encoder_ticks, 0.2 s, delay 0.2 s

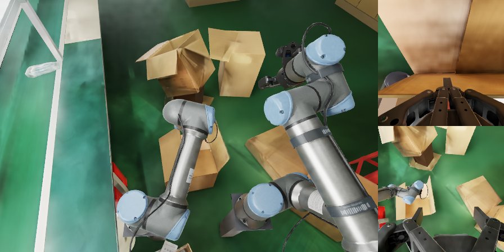R joints -72 -54 -111 -78 81 15, 375 -312 1162, 47 -1 -88, 0 -100 1, 88. L joints -110 -161 -84 -47 125 55, 553 66 454, -8 64 -77, -99 -12 0, 1. Camera -176 49 1725, 56 -3 -83, -5 -100 0
1229,1428,783,1165,2974,2215,88,792,217,1097,1518,3466,2675,1

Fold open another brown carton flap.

1229,1428,783,1165,2974,2215,88,845,306,982,1582,3484,2736,16
